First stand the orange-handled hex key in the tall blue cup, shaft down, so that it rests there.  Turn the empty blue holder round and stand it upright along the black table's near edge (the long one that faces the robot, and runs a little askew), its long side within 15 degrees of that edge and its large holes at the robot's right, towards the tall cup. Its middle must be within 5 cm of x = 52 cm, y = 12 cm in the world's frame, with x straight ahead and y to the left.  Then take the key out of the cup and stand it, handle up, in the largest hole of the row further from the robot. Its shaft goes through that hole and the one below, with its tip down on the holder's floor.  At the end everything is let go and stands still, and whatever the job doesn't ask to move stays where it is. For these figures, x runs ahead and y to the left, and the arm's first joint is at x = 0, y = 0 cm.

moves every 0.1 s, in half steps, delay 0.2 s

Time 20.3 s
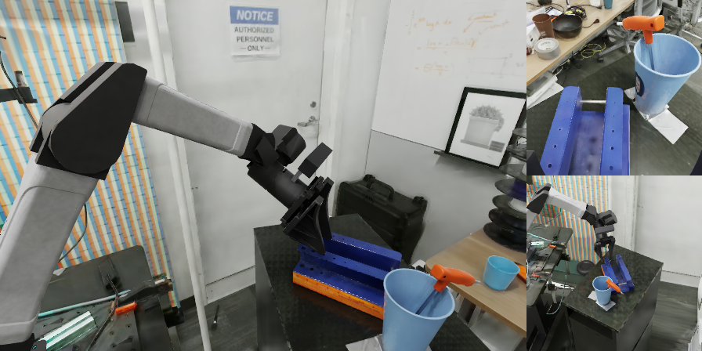C525 R528588356575553461455498411044

R513506496
R525512491500504500500
R543524481500506500500
R556530479500508500500
R559516479503508497500
R555506486506506494500
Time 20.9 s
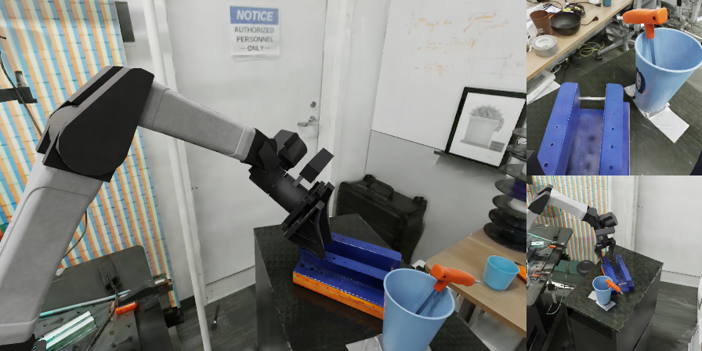C525 R529592356574553460455496411044

R548502493506502494500
R545506496504500496500
R538504495
R534502497
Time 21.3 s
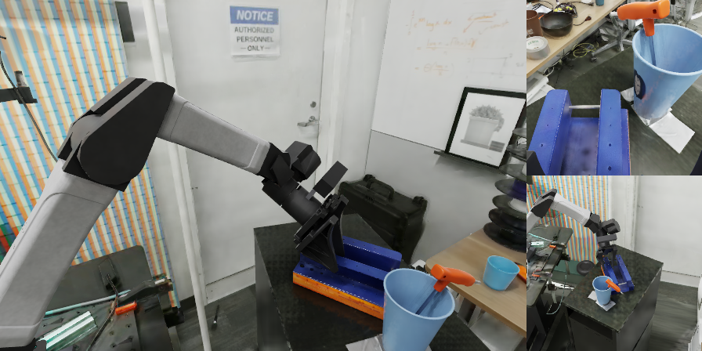C525 R534596353573553457452496413044

R531500499506500497500
R531500499506500497500
R532504498
R532506498
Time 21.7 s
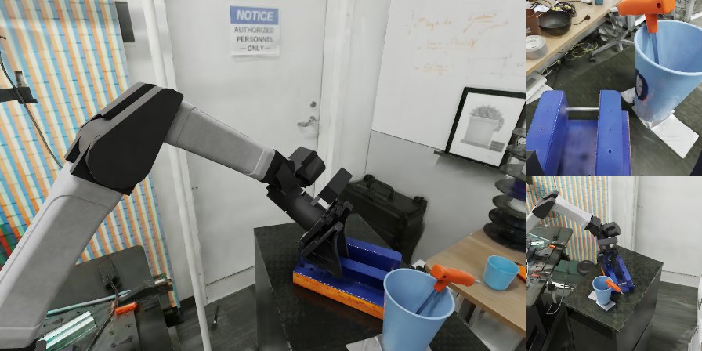C525 R536599352573553457451496413044

R531504499
R527498501
R524492501
R524488501504500496500
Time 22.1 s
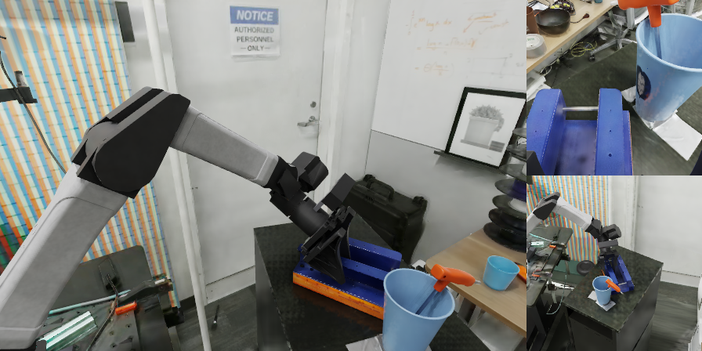C525 R537601351573553456451495413044

R524490501504500496500
R524490501506500497500
R520490500
R514492503
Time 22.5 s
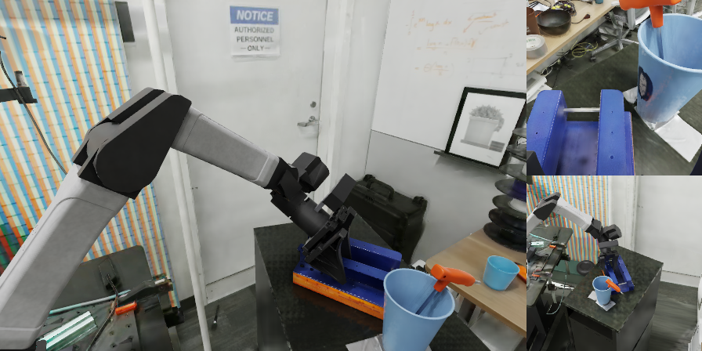C525 R538601351573553457451496413044

R507496504
R501500504
hold
hold
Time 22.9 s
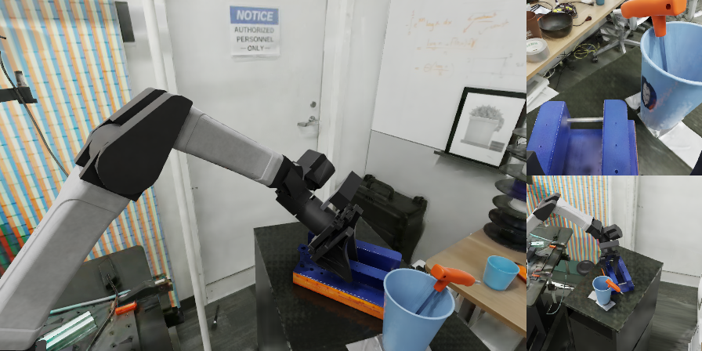C525 R541600351573553458451498413044

R499502501499500499460
R499500501499500499460
R497500500500500500472
R496502499499500501479
